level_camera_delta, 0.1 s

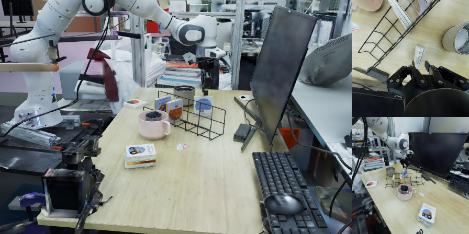R 135 447 1385, -1 100 -1, -6 1 100, 41. Camera 569, 0 38 92, 100 0 0

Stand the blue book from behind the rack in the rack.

R498500500500504500507
